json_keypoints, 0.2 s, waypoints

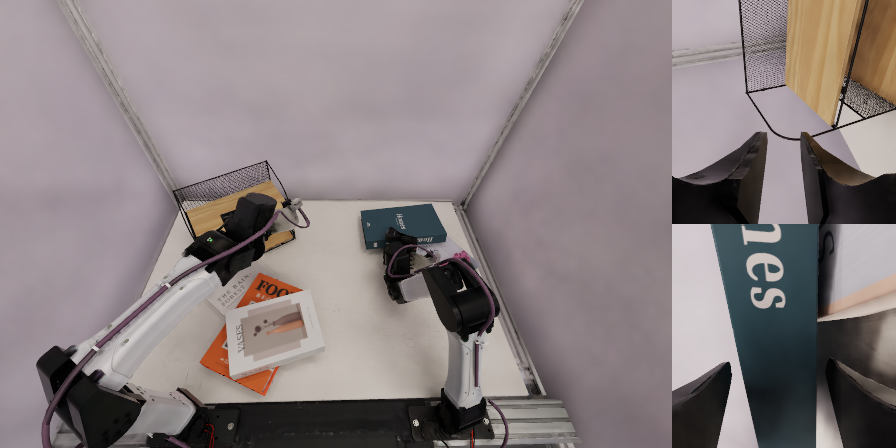R 519 -229 61, 90 -35 -25, -30 -8 -95, 71. L 391 222 308, 86 24 -46, -39 -28 -88, 27. Camera -68 1 836, 64 -4 -77, -2 -100 3
{"right": {"points": [411.0, -187.2, 90.8, 532.6, -225.7, 103.7, 505.8, -232.5, 17.4]}, "left": {"points": [288.3, 192.5, 363.0, 381.8, 215.0, 287.3, 400.2, 228.4, 329.0]}}

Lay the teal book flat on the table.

{"right": {"points": [410.7, -186.9, 89.1, 532.4, -225.3, 104.0, 506.0, -232.9, 16.2]}, "left": {"points": [287.4, 192.4, 362.9, 381.4, 214.8, 288.0, 399.7, 227.7, 330.0]}}
